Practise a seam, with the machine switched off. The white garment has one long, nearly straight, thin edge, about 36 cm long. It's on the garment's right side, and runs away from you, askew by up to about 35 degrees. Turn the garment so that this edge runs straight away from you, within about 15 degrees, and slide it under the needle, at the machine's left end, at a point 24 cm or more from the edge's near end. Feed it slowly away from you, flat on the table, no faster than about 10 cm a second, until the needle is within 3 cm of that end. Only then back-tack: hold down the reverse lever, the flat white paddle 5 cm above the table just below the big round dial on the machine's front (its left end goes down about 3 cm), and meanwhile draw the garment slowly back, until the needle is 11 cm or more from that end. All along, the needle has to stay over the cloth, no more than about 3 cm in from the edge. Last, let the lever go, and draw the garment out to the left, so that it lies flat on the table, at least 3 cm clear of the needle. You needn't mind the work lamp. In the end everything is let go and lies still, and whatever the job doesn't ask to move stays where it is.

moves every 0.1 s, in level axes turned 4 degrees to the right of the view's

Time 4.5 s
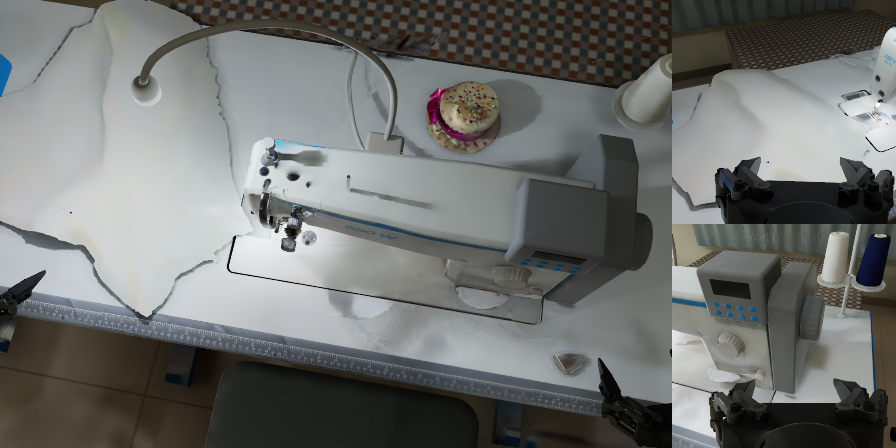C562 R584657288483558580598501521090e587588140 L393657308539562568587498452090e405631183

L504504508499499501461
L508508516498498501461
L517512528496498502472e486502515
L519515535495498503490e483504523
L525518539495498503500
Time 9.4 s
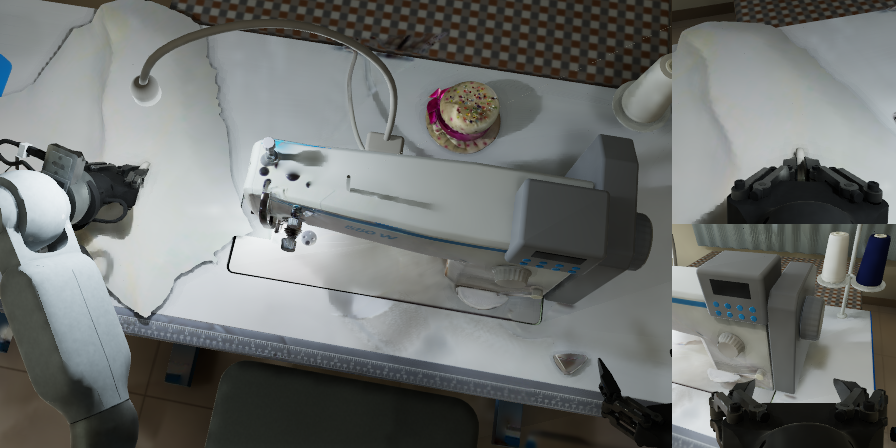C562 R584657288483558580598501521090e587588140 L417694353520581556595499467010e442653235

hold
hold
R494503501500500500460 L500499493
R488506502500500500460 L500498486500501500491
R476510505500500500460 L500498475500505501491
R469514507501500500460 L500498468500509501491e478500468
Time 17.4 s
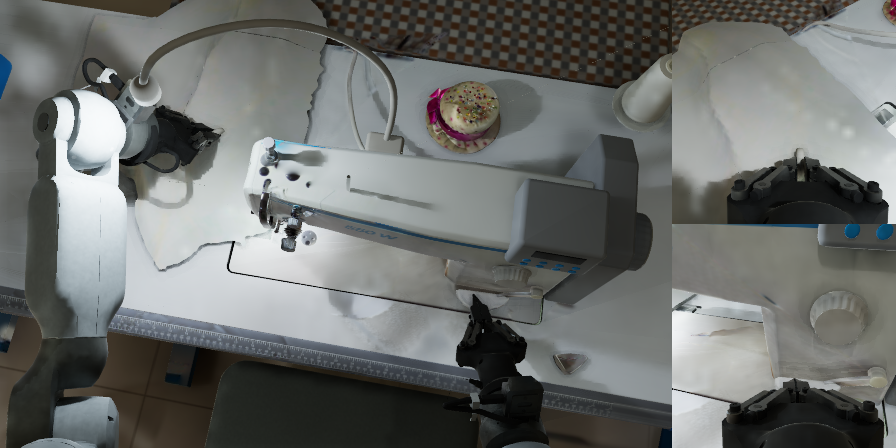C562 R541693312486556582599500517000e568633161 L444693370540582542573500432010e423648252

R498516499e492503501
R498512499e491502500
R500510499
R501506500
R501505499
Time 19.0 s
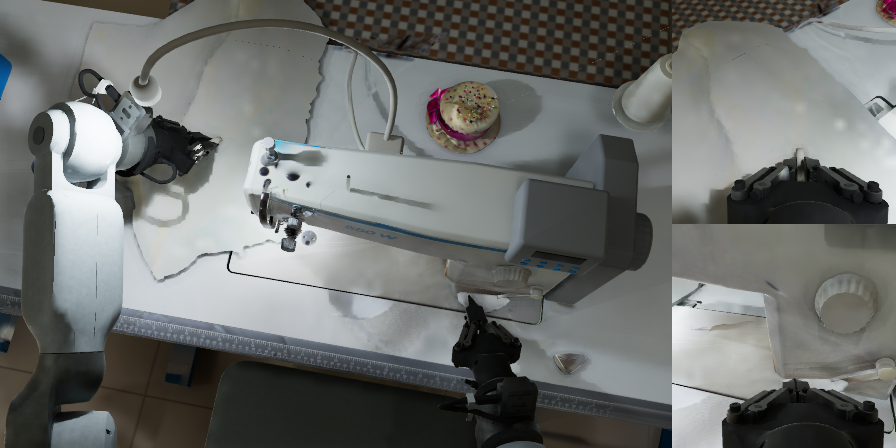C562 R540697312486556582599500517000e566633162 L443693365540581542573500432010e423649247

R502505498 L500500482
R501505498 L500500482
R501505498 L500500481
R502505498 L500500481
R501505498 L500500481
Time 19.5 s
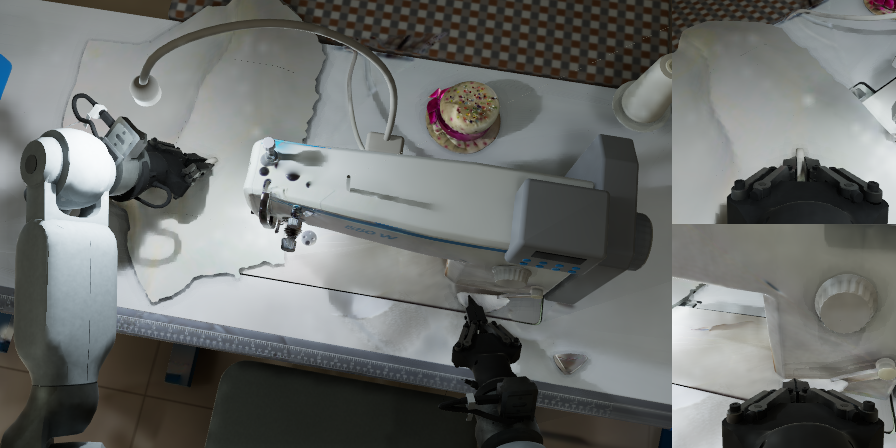C562 R540697312486556582599500517000e566633162 L443693356540581542573500432010e422650239

R501505498 L499500482
R501505498 L499500482
R501505498 L499499481
R502505498 L500499481
R502505498 L500500482
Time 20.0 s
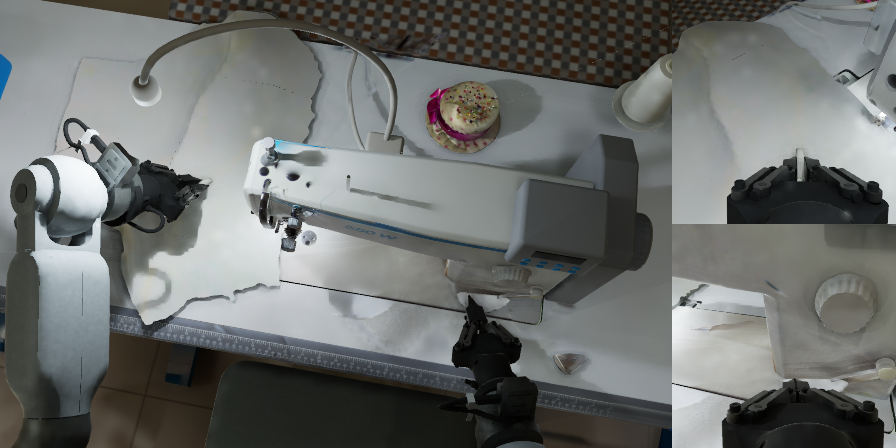C562 R540697312486556582599500517000e565633162 L442693348540581542573500432010e421651230

R501505498e495500499 L500500482
R501505498e495500499 L499500483
R502505498 L499500485
R502505497 L500500489
R502505497 L501499492
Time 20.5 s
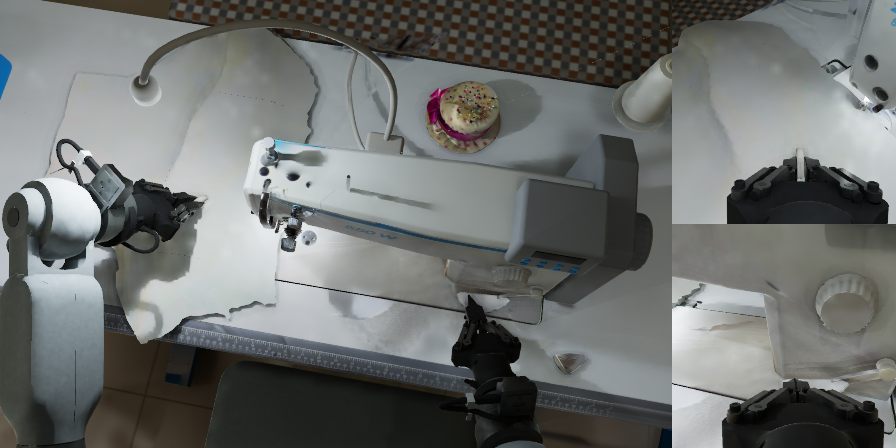C562 R540697312486555582598500517000e564634161 L441693341539582542573500432010e421651224

R502494497 L501499496
R502483497 L501500498
R501471498 L501500498
R501466497 L502500498e494498498
R501469487 L497500499e492498498
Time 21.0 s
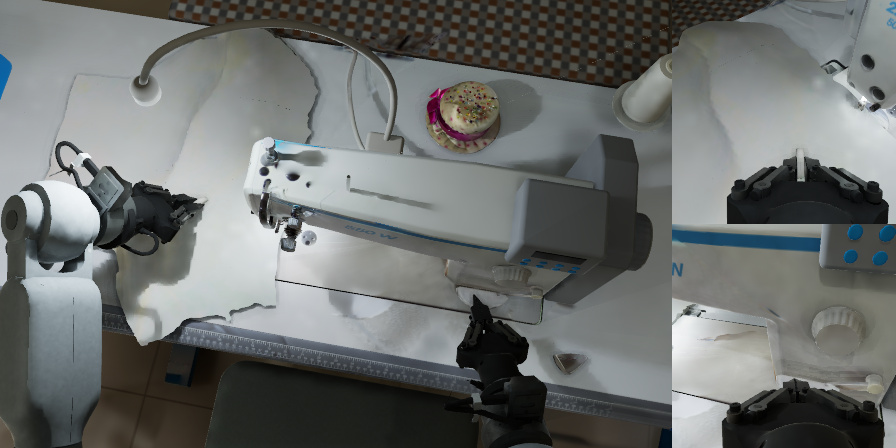C562 R541687310486557581599500517000e565631158 L441693341540581542573500432010e420650223

R501472479 L492500500
R501479472500500500530 L485501501
R501484469500500500530e512466473 L480500502
R501490474500500500523e513470479 L472500506
R501494480500499500507 L468500509
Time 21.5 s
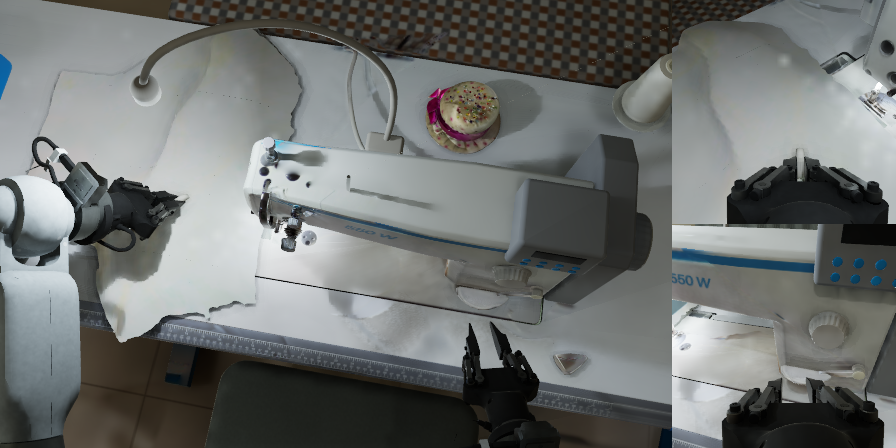C562 R541679297486556581599500517029e568618148 L432693342540581542573500431010e416649225

R501497490 L468501511
R500498497 L472501512
R499497501 L480501509
R499497501 L486500507e486494505
R499497501 L495500503e489495501
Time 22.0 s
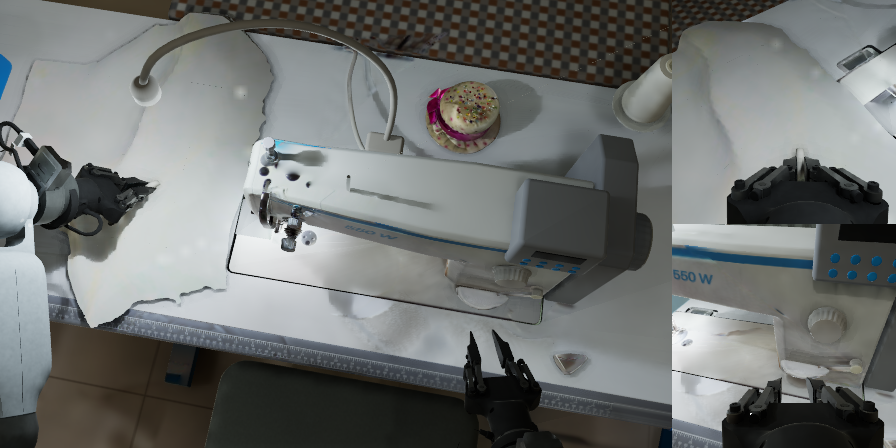C562 R542679296486557581599500517030e569616146 L421693346540581542573500432010e410647229

R499497501 L497501501
R499498501
hold
hold
hold
L500500500500499501521
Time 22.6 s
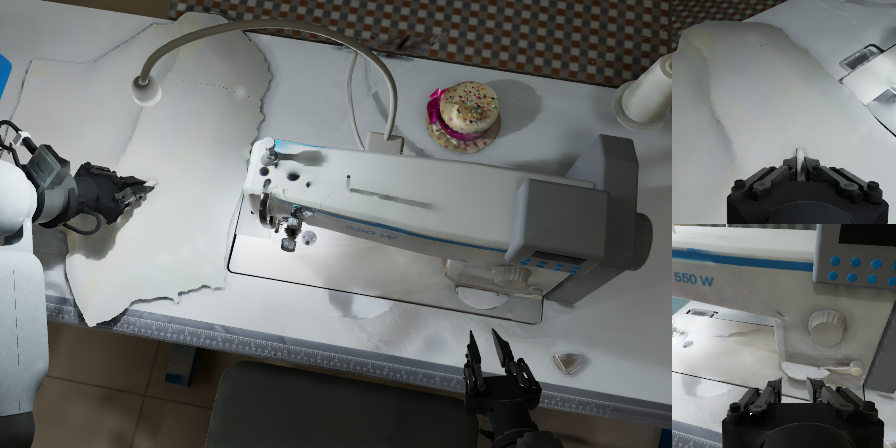C562 R542678296486556581599500517030e569616146 L421693346540581542573500432011e409646230

L500500500500499501521
L500500500500500500517
L500501499499500500505
hold
hold
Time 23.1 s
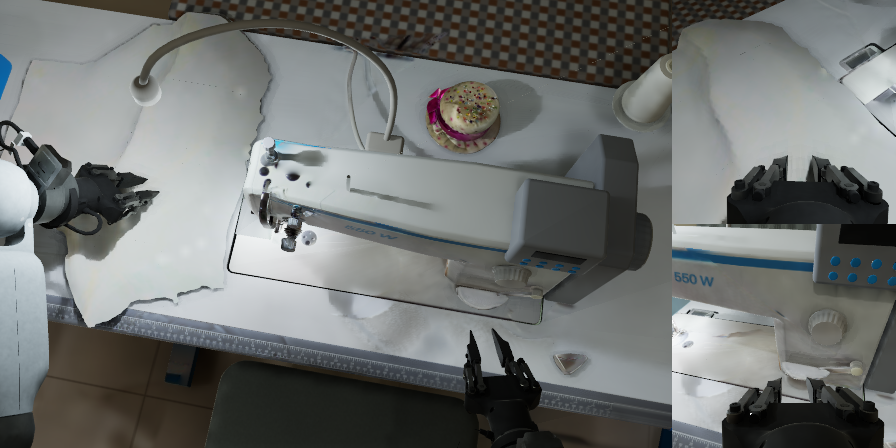C562 R542678296486556581599500517030e569616146 L421693346539582542573500432029e409646229

hold
L499487500
L498474499
L495462498
L494457496
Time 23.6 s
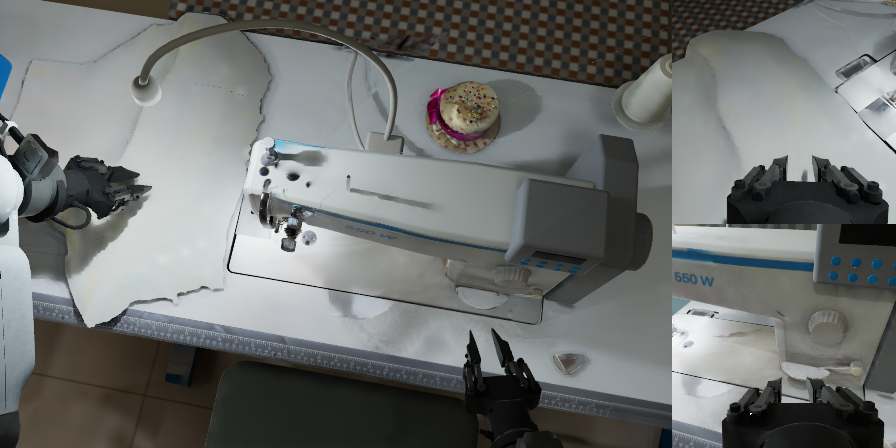C562 R542678296486556581599500517030e569616146 L420683345539582541574499432029e405645230

L496473498e481490496
L500491500e489494496
L501502498
hold
hold
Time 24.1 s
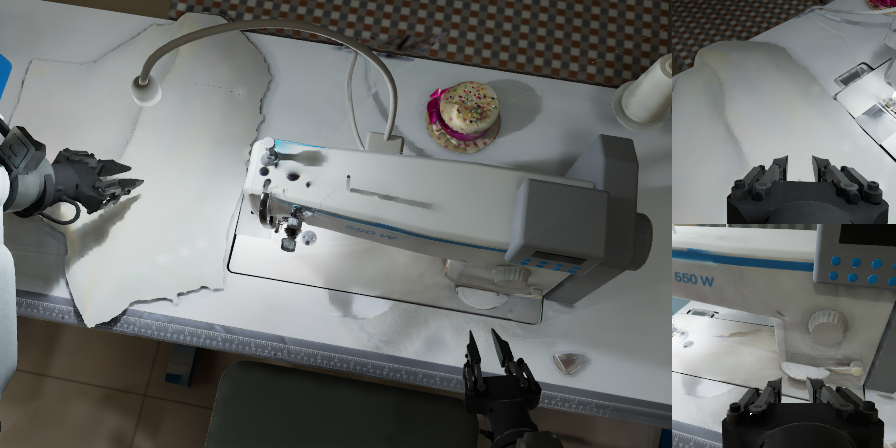C562 R542678296486556581599500517030e569616146 L419678345539582542574500432029e401642229

hold
hold
hold
hold
hold
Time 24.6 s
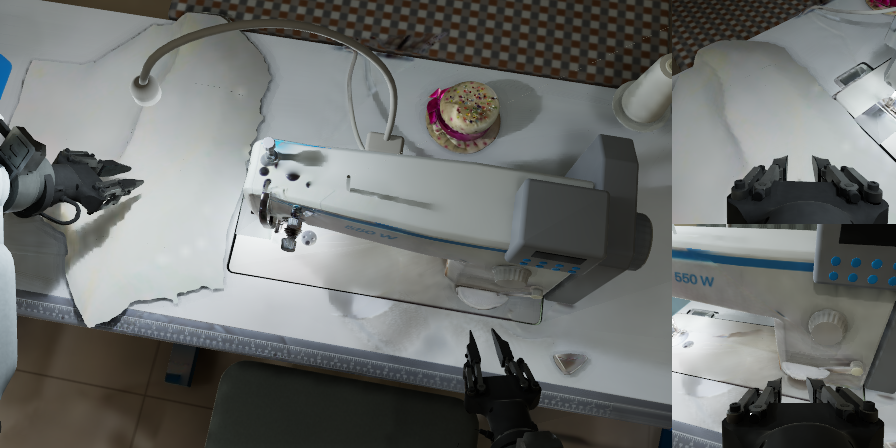C562 R542678296486556581599500517030e569616146 L419678345539582542574500432029e400642229

hold
hold
hold
hold
hold
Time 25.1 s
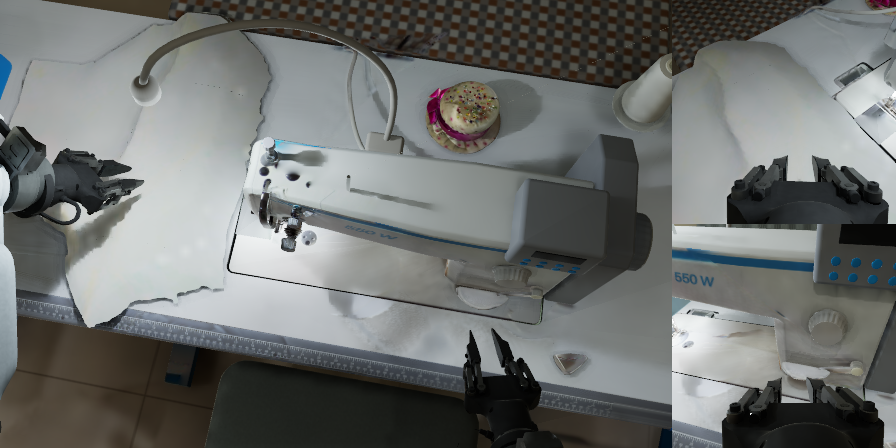C562 R542678296486556581599500517030e569616146 L419678345539582542574500432029e401642229

done
